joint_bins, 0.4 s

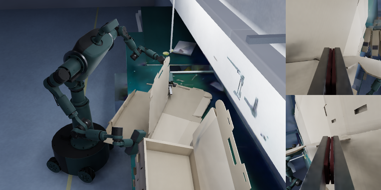R joints 161 -84 91 68 57 -83 -154, 506 -305 75, 32 77 -55, -26 -48 -84, 0. L joints -135 -56 122 -97 -76 43 -38, 514 277 76, 39 -75 -53, 24 -47 85, 0. Camera 910 -1477 1277, -28 78 -56, 94 34 0

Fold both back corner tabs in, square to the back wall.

131 135 115 119 140 139 125 0 128 128 128 128 128 128 128 0
